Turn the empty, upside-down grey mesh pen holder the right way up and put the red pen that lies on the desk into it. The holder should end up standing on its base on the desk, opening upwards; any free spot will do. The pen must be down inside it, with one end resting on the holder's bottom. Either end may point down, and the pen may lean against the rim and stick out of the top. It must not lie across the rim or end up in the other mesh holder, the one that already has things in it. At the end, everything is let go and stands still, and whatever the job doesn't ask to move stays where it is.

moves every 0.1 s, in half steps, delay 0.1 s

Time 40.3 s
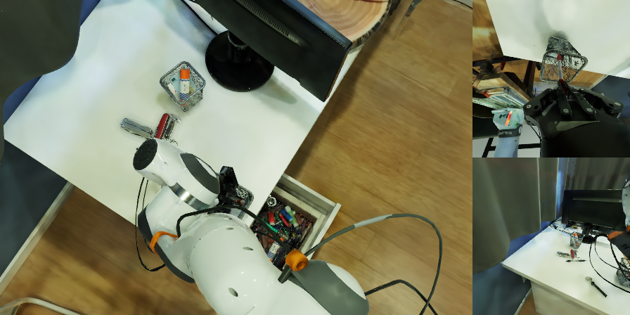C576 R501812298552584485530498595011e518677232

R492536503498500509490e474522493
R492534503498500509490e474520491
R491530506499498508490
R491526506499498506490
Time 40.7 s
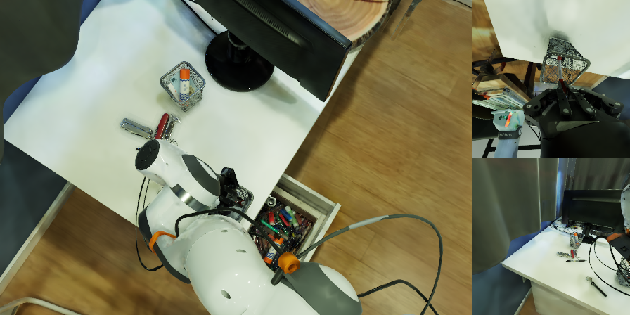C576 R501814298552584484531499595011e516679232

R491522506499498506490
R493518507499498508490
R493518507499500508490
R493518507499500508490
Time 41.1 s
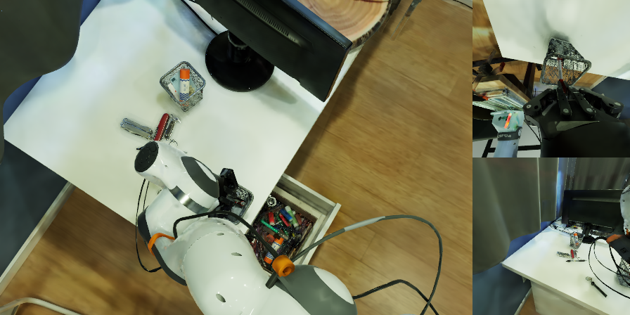C576 R501815298551585485530499595011e514680231

R494516503
R498512500
R498506498
R500502498
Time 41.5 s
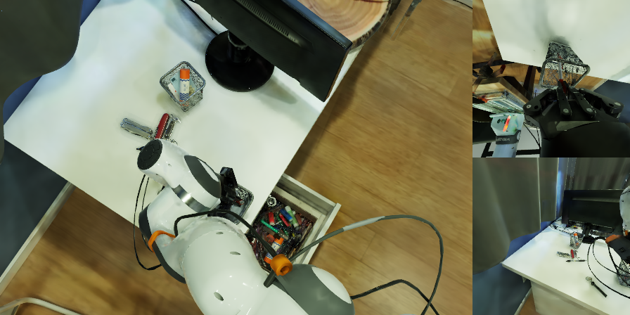C576 R500817299549586485530500595011e514681231

hold
hold
hold
R502498498500500500516
R502498498500500500516
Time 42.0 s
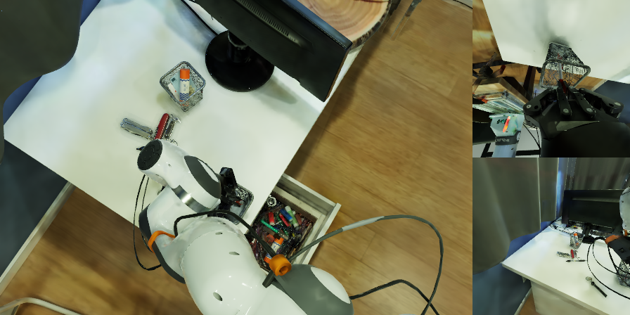C576 R500817299549586485530500595011e514681231

R502498498500500500516
R502498498500500500508
hold
hold
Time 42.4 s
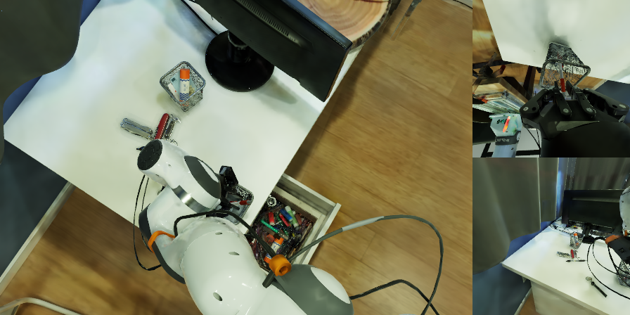C576 R500817299549586485530500595027e514681231

hold
hold
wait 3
R489466504
R477434506
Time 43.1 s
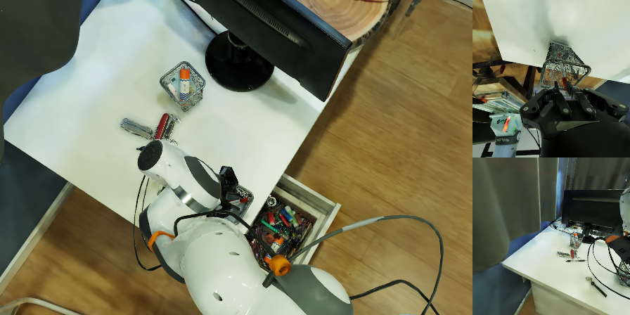C576 R500817299549586485530500595027e514680231

R473396507
R475366507
R483346507e541450468
R491336506e545450467
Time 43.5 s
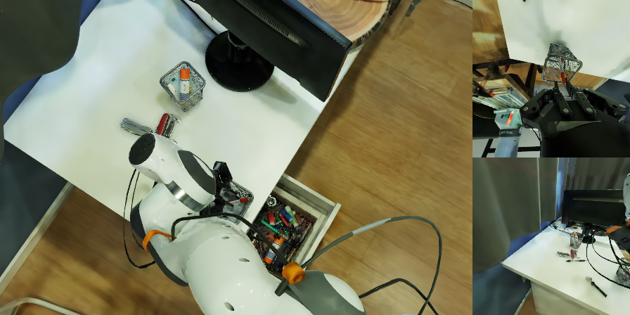C576 R496805300547587485530500595027e518676228

R499378504499500494500
R502426502499498492500
R507466503499498492500
R511488504498498490500
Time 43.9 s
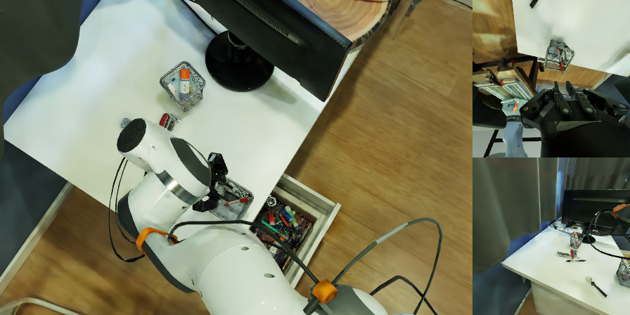C576 R494788300545588484531501595027e524670225

R511494506500498490500
R509494506500498490500
R505494507501498492500
R501496508501498494500
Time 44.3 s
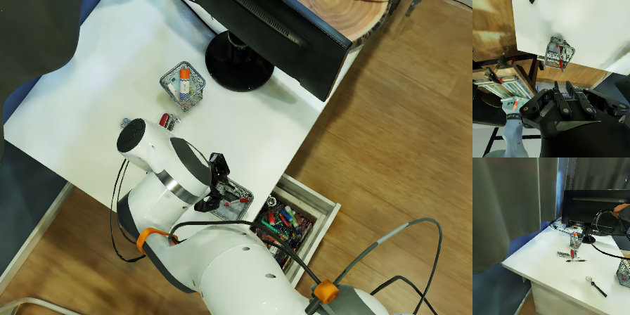C576 R495787299547587484531501595027e524670225

R497498507
R497500505
hold
hold
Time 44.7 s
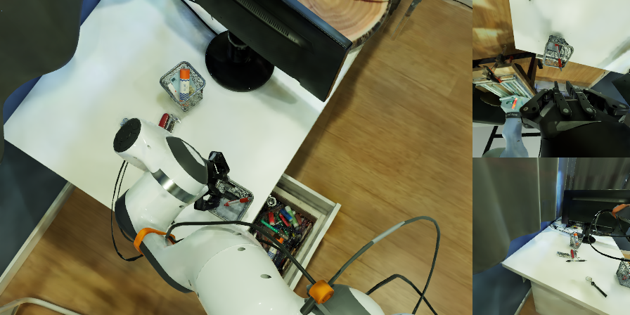C576 R495787300549586485530500595027e523670225

hold
hold
hold
hold
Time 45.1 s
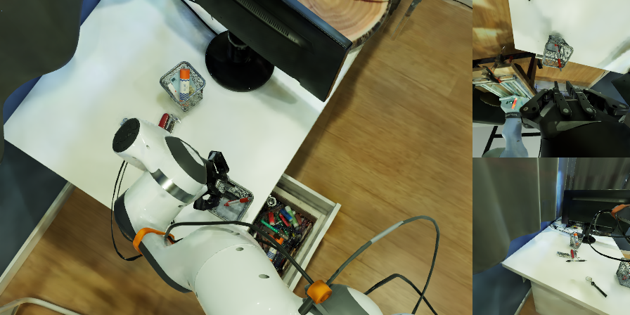C576 R495787301550585485530500595027e522671225

hold
hold
hold
hold
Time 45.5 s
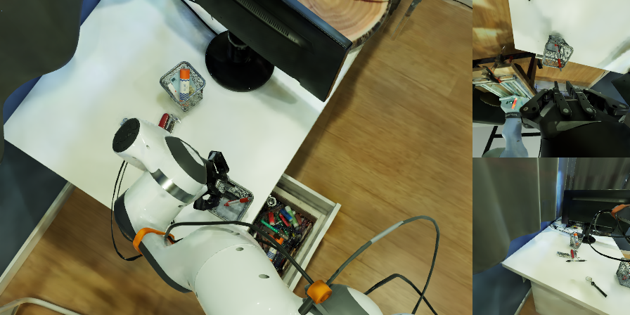C576 R495787301550585485530500595027e522671225

hold
hold
hold
hold
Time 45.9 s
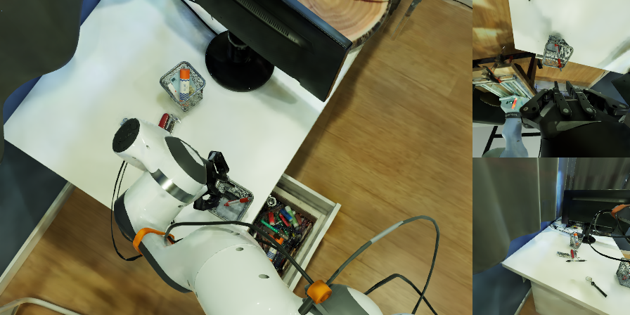C576 R495787301550585485530500595027e522671225

done
